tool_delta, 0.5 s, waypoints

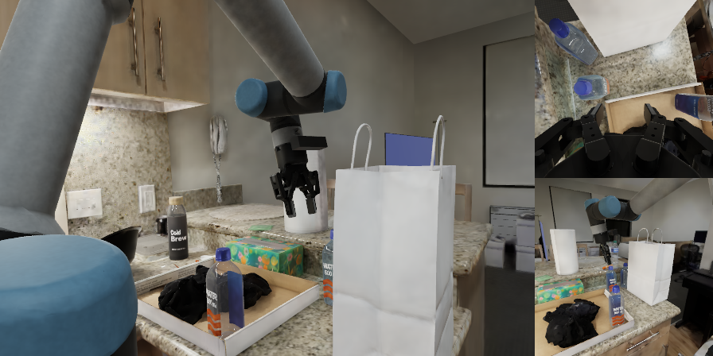R 77 126 754, 14 97 -20, -78 -1 -63, 58. Camera 364, 0 6 100, 100 3 0

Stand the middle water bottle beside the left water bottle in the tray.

R514417515498512509501
